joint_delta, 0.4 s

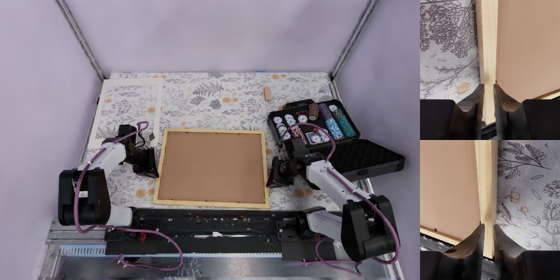R joints 13 66 30 -37 -18 21, 167 -198 36, 22 36 -91, -4 -93 -38, 13. L joints 1 80 41 -42 23 0, 207 246 37, 16 -38 -91, -4 -92 38, 12. Camera -176 8 954, 50 2 -86, 1 -100 -2

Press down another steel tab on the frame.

R511493486510506503499 L496506494506496507501
